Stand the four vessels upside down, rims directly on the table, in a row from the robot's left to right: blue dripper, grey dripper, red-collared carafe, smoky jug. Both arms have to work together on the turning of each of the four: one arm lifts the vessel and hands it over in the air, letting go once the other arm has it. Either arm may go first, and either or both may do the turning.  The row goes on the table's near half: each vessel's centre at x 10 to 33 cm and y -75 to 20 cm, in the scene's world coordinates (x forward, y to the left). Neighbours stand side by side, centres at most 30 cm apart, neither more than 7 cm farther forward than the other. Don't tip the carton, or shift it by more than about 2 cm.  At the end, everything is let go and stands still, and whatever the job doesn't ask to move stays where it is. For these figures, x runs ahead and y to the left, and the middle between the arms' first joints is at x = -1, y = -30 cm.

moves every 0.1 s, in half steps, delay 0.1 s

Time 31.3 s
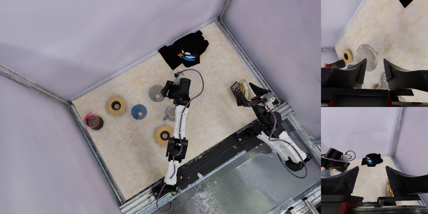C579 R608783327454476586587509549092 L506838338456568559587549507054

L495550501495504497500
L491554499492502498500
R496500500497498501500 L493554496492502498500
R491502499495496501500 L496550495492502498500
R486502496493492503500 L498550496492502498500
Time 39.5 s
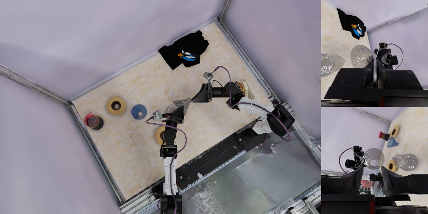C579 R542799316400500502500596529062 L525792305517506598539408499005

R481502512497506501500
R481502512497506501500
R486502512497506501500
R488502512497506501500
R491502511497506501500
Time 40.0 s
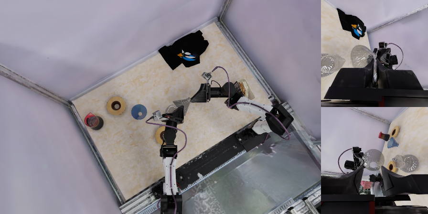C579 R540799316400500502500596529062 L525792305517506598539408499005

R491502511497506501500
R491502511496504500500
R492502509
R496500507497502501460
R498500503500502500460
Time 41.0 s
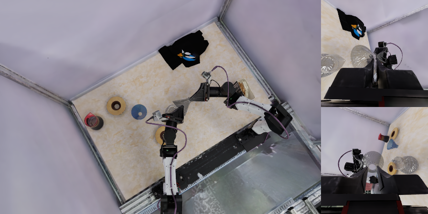C579 R539800318400500504501596528032 L525791305517506598538408499005

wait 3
L499500502500500500540
L499500502500500500540
L499500502500500500536
L497504501
R507502509 L493504491
R513504517 L487502483
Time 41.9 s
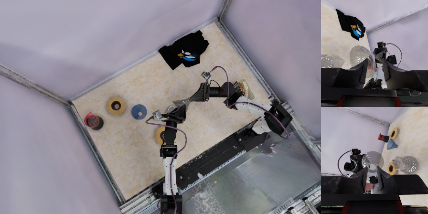C579 R539800318400500504501596528032 L525790306517505598538408498046

R519508523503500495490 L475498464
R524512526507498492490 L466500447
R523514512514496485490 L455520443487496506500
R519512495520492479490 L453542446477494512500
R514502476526490476490 L459566464463490522500
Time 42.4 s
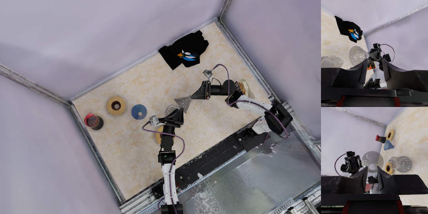C579 R541803321400505507506596528032 L521782299515499599539408493046

R513486466532490477490 L460590481452488529500
R511482455536490475490 L459594494448486536500
R506490448536490471490 L453586500447484541500
R504502439537492466490 L446588505448482544500
R504510435539494463490 L444598508445482544500
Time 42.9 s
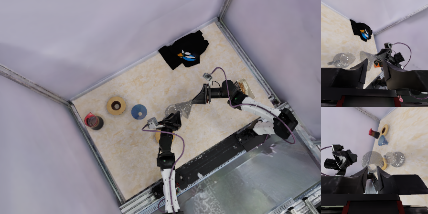C579 R542802314402519503519588544032 L516786296508516598554417509046

R505516426541496459490 L444606508444484543500
R504514423544496459490 L443606505443486545500
R503514425543498460490 L443602505444488543500
R506516429543500460490 L444596504445492544500
R509512459534504471490 L457582498454494533500
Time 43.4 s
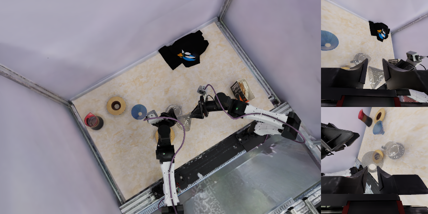C579 R540806294410543503535567566032 L506797301493541591572439533046

R508512463534504471490 L460580497455496532500
R503512460535504472490 L460580497454498533500
R501504471530504478490 L464570497462498528500
R495516455532500475490 L463576499458500531500
R496530456533502468490 L461580495454500533500
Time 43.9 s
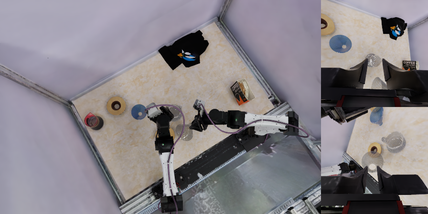C579 R540808281417556508540549577032 L500805303484554583580458543046

R497528475528504473490 L467564497460500527500
R497532466531502472490 L466570498457502528500
R500536469535504469490 L463576492454504530500
R496546467540504464490 L457578498448506536500
R497558458543500460490 L454586498442506538500
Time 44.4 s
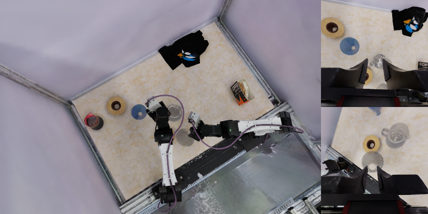C579 R538814272427567517546528584032 L495810307476563574586477547046

R504574477538502464490 L455584494441508537500
R508580498534504471490 L457580486442508535500
R512562512526506480490 L465566477450508528500
R508554519519506488490 L466562475453508528500
R509550517513506494490 L468558476454508526500
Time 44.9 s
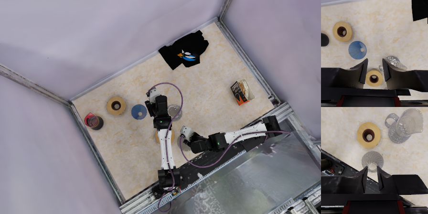C579 R537827264440575527546504589032 L488820311467574559590506544046

R507546516510504495490 L473554479458506524500
R505546515509504496490 L474556477456508523500
R500538512505504499490 L474556473454508522500
R500530512507504500490 L477548472459506517500
R501528510505504499490 L477546472462506517500
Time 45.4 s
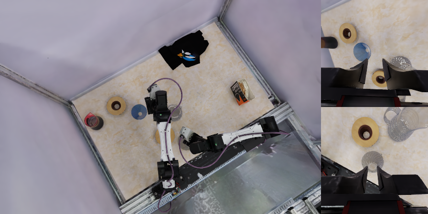C579 R538833264441575529546502589032 L485824313462577550590520538046

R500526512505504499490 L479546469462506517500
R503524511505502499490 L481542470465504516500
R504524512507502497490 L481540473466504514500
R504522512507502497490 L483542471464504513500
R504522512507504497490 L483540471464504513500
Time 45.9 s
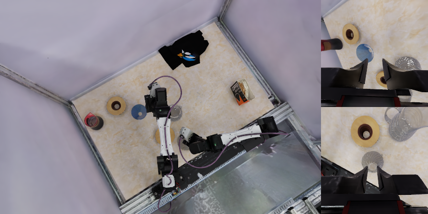C579 R537835264440575529546503588032 L482827313458580543590531531046

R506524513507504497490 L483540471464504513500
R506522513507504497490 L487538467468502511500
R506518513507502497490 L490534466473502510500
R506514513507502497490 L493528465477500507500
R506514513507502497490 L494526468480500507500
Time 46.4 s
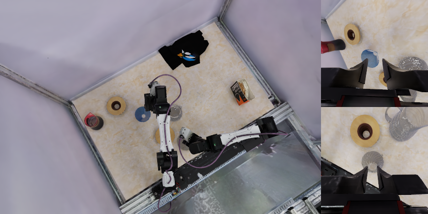C579 R537837264440575529547503588032 L481828314456581539589536527046

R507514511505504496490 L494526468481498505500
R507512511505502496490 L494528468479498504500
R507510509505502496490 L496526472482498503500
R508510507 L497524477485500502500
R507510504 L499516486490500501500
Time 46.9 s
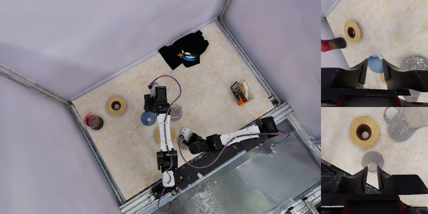C579 R537837265440574531548501588032 L480830311454582534588539526046

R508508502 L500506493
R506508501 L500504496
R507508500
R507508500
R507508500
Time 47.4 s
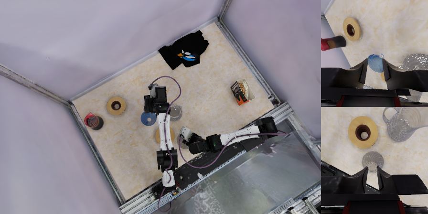C579 R537837266440574532548501588031 L480831309454583531588540524046

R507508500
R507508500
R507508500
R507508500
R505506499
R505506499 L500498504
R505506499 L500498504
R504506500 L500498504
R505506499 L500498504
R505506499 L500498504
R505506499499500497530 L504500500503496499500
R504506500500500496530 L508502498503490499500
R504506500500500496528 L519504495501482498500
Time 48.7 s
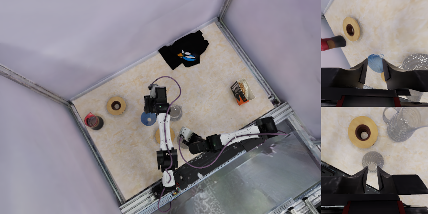C579 R539840266443576533548498588057 L480832309454583531588540525046

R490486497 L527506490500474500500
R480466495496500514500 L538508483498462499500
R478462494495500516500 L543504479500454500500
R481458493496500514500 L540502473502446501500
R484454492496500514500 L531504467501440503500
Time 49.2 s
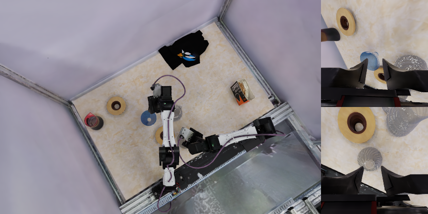C579 R541842266447578533547495588060 L487835309451584525585539537046

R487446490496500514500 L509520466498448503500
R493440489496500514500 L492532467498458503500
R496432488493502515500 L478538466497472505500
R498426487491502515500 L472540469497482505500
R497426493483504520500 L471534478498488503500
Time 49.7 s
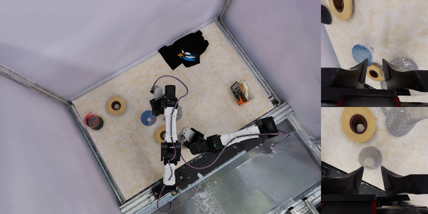C579 R542838266445577532547497588060 L491842305447584512574540554046

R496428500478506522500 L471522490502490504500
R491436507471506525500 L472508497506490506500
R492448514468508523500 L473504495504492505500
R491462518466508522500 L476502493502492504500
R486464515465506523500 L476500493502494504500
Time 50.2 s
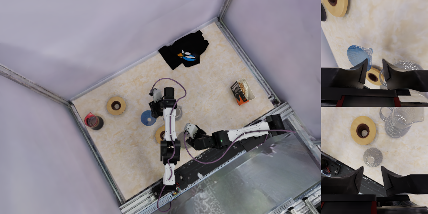C579 R543830268440576524550513586060 L490847304447584511574539555046

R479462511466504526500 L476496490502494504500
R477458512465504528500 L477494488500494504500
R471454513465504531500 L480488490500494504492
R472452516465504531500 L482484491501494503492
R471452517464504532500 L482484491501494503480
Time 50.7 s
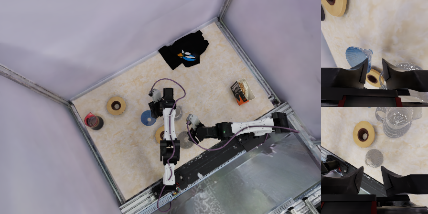C579 R542828272435575514553530580060 L489848304447584511573539555042

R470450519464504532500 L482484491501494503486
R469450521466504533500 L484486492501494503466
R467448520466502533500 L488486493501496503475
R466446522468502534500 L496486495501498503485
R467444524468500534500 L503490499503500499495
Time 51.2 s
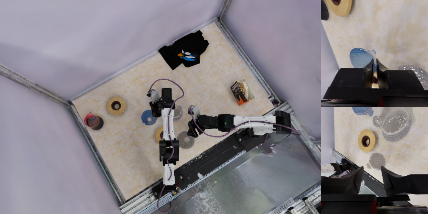C579 R540826280428569504553551567060 L486848303445583509571541557006

R466442526468500534500 L504486500503500499495
R467442527468500534500 L504480500503500499495
R467444527468500534500 L503466499
R468448525469500533500 L504450500
R469452524470500531500 L505422503509500493495
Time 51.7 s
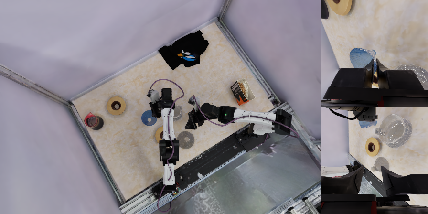C579 R537821287421561497550567555060 L486847302445583508571542557006

R469458524471498529500 L508396507516500489495
R474468517477498523500 L509404505517500487495
R474470520475498522500 L512406500525500478495
R474468524474498524500 L514418497530500469495
R473464533472498527500 L519426495536500463495
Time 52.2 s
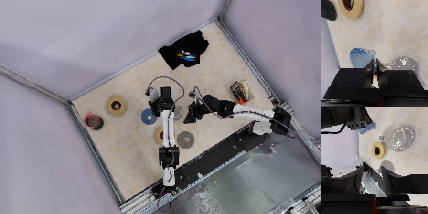C579 R534818292415552491544580541060 L487832303449585516572532561006

R473464537471500529500 L524432496539500458495
R473460533471500529500 L530440504542500457495
R474458528471498529500 L535446512546500455495
R476458525472498527500 L539452516548502454495
R478458524475498527500 L540452519548502454495
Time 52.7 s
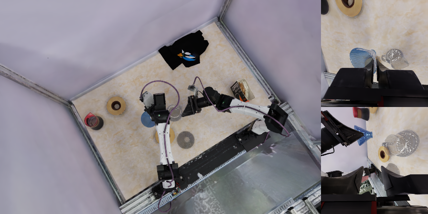C579 R531816300410541487537590524060 L489819299466588532573503568006

R481456524477498526500 L540450522551502454495
R483456525479498527500 L542450527553504455495
R484460523480498525500 L542454527555504456495
R485462521481498524500 L542456527556504454495
R488464516485498521500 L543456530557504455495
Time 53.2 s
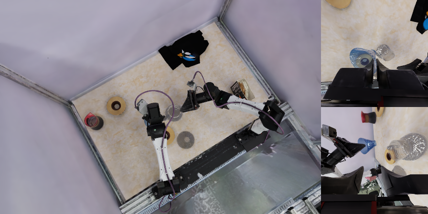C579 R528813306406531484530595509060 L493812296485584552567470568006

R489466514487498522500 L541454532559504456495
R492468514488498521500 L542452535561506457495
R492472514489498519500 L542450535563506456495
R496476511491498515500 L540450534563506456495
R497478510493498515500 L539446533564506459495
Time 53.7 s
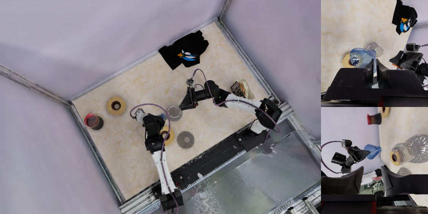C579 R527810308404523484523597498060 L498810293500571570552440561006

R498478508495498513500 L536442533562508463495
R498482508496498514500 L533438534560508466495
R499486506498496511500 L526440534549510476495
R501488503501496510500 L524440531545510480495
R502490501502496508500 L524440526544510482495
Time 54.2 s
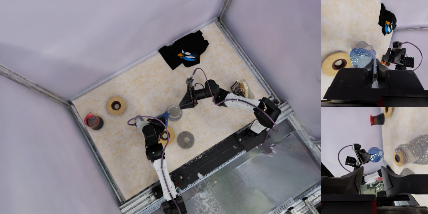C579 R526809310403519483520598493060 L502808294509553584535419547006

R500488500502496508500 L522444518543510484495
R500488500502496508500 L521448515540510484495
R500490500502498508500 L519446516538510488495
R502494501501498505500 L517446518534510490495
L517454515529512494495
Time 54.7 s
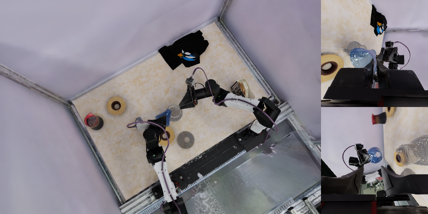C579 R526807310403516482517598494060 L503805295512540591525410536006

L513458513525512497495
L513464510523512500495
L513468510521512501495
L513470510520512502496
L511472509517512503495
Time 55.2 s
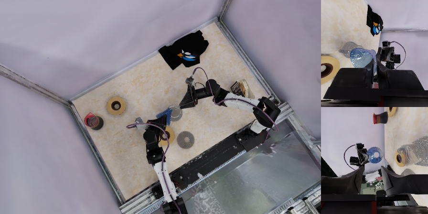C579 R526807310403515482516599495060 L504803295514536592523408532006

L507476509514508504495
L503486507510504503495
L501492505505502503495
L498500503
L498504503
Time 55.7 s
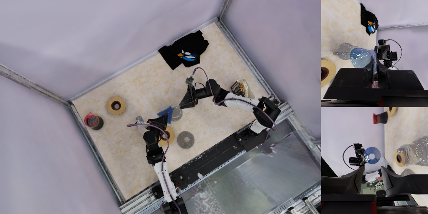C579 R526807310403515482516599494060 L505799296518529594525406524006

L499506502
L497506501
L497506501
L499506502
L497506501
L497504501
hold
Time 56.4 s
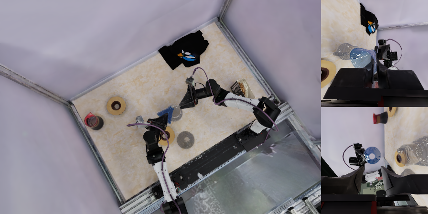C579 R526807310403515482516599494060 L505799296518529594526406524006

hold
hold
R492502498
R484504495499500502500
R470504491
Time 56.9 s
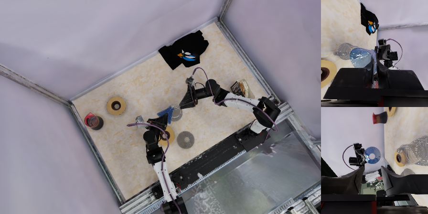C579 R526808310403515481517598494060 L505799296518530594526407525006

R459500491499500506500
R461486491501500510500
R459470494506502513500
R460460501508502514500 L499496502
R458456503510502515500 L499496502
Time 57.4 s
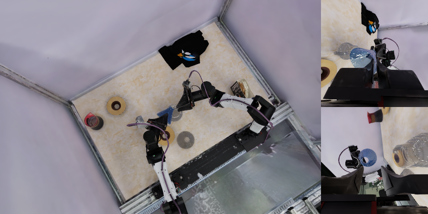C579 R522813308404518480521597490060 L505800296518530594526407525006

R461462500508502514500 L499496502
R466468498506502513500
R469468498507502511500
R469464500507502511500
R472462500507502511500 L502496501
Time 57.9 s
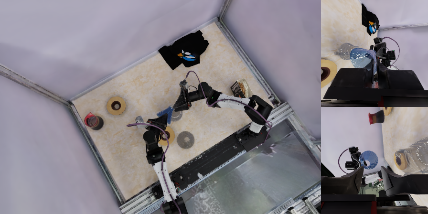C579 R518813308404517480520598490060 L505800296517530594526407526006

R473466498507502511500 L503496502
R475470499505502510500 L503496502
R478472501505502510500 L503496502
R481470500505502510500 L504494500
R483468501507502511500 L504492500
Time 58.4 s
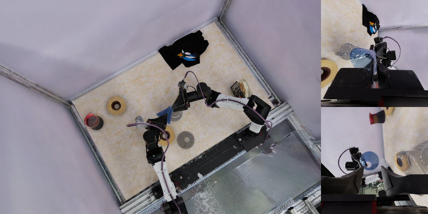C579 R516813307403517480519598490060 L504800296516531594526407526006

R483466501507502511500 L504492500
R484468500507500511500 L503492499
R484468500505500510500 L503494499
R484470500505500510460 L503496499
R491478499505500508460
R499488502502502504460
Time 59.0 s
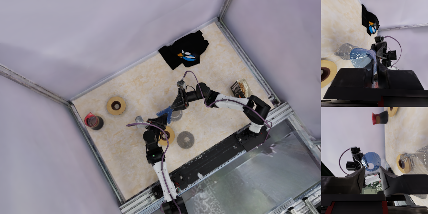C579 R514809307403513481515599493031 L504800296517530594526407526006

R502500501500500500469
R502500501500500500469
R502500501500500500469
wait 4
L501498498501500498540
L501498498501500498540
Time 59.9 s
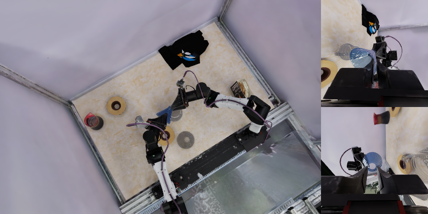C579 R514809307403513481515599493031 L504800296517530594526407525008

L501502498500500500535
L499510497
R505504508 L493510489
R511508516 L488508481495498501500
R518510520505498499490 L481502465495498501500
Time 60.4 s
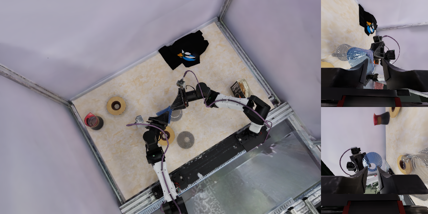C579 R514809307403513482515599493031 L505797297518527595526406522046

R523512523510498495490 L474502454493498500500
R525508506521494489490 L465504442489500503500
R522502483526490483490 L461510437485502505500
R519486460535488481490 L454520444480504514500
R515462451543488484490 L450520456478508522500
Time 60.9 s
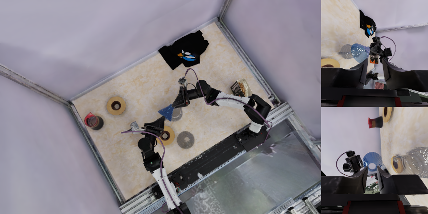C579 R516815311404522483523597499031 L498793289515526595527406522046

R511448434550488483490 L449522469475510529500
R509454424552488480490 L446532477472512535500
R511470416552490475490 L442550484467512536500
R513484412552492471490 L437558485465510535500
R513494412552494471490 L431560487465510535500
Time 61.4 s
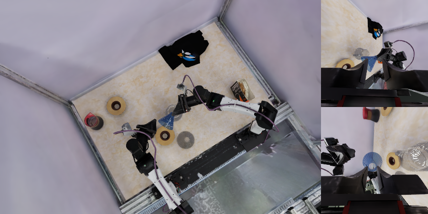C579 R516808297409537483532591528031 L486791285510536593546415527046

R514496415552494471490 L426558488466510538500
R513492443543498479490 L442552488471508529500
R513492447542500481490 L436554490473506530500
R511492446541500483490 L432556489472504532500
R510488452536500487490 L432550492474502528500
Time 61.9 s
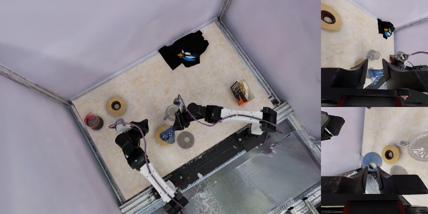C579 R516810280417555489542574552031 L474795286506547588563430533046

R506492440537498485490 L423552496473502530500
R504506439539498482490 L419554495472502532500
R503512453536502482490 L426550495474502528500
R501528447538500479490 L419554495473502530500
R505540449540500475490 L414554495470502531500
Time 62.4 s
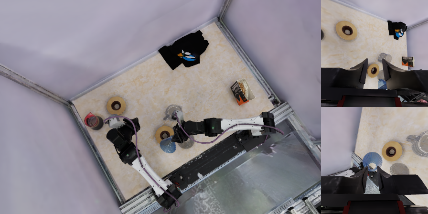C579 R515809265421562497544559568031 L461799288498554584576446536046

R503536460537502478490 L421550495474502528500
R503536455538500479490 L416552496473502530500
R506538459541500478490 L415556493471502529500
R504532470539502482490 L420548494472500527500
R506538471541500478490 L414552495474500528500
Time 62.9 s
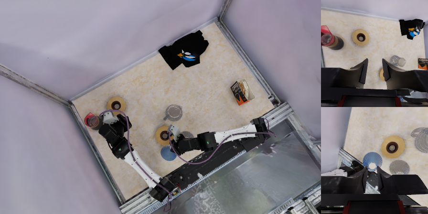C579 R514815252429570508547539579031 L446803291489560579586465538046

R511542474544500477490 L414554492471500529500
R509536485541502478490 L421550492473500526500
R512548484544500477490 L414550492471500529500
R515560486547500477490 L412552491470502531500
R514548499540500480490 L430546488474500524500
